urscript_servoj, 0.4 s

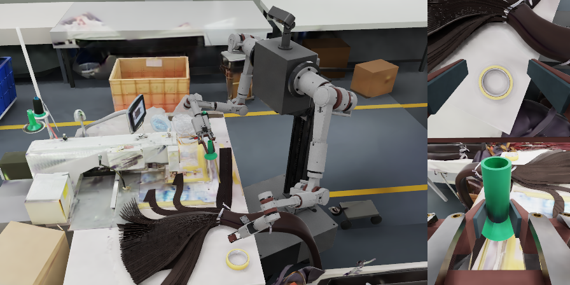R joints 103 -93 -84 -97 55 103 -71, 414 -60 146, 6 84 -54, 99 -11 -6, 30. L joints -111 -66 79 -88 -58 113 82, 557 492 125, 5 -57 -82, -100 -7 -1, 78. Torso joints 644. Base. Camera 1101 1369 1277, -37 -74 -56, -90 44 0
servoj([1.7967, -1.6204, -1.4595, -1.6869, 0.9657, 1.7901, -1.2389]) # right
rq_move(158) # right
servoj([-1.9405, -1.1482, 1.3746, -1.5359, -1.0043, 1.9741, 1.4391]) # left
rq_move(1) # left
set_torso([0.644])
set_base([0.000, 0.000, 0.0000])

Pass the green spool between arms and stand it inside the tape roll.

servoj([1.8150, -1.7117, -1.5740, -1.6778, 0.9050, 1.7751, -1.2784]) # right
rq_move(255) # right
rq_move(0) # left
set_base([0.000, 0.000, 0.0004])
